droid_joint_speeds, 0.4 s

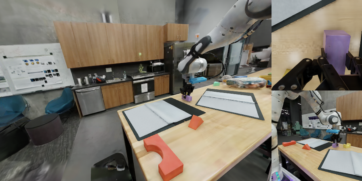R joints -20 18 -7 -114 2 133 -13, 544 -260 34, -1 1 -100, 25 97 0, 31. Camera 152 499 369, 81 -51 -30, -56 -82 -10

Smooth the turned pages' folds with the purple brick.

[0.00, 0.05, 0.00, -0.01, 0.01, 0.06, 0.00, 1.00]
